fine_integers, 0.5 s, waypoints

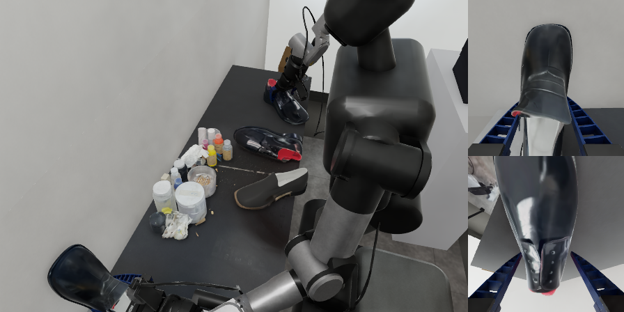R 266 -552 58, 23 -21 -95, 69 72 1, 102. L 505 481 126, 100 0 -4, 0 -100 0, 77. Camera 122 687 922, 20 -67 -71, -96 -29 0
26600,-55193,5788,10613,26377,-1579,10156,50500,48106,12629,-22658,30,-21732,7651

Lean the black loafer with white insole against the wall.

26507,-55483,3778,10652,26382,-1622,10216,50498,48109,12623,-22653,52,-21730,3552
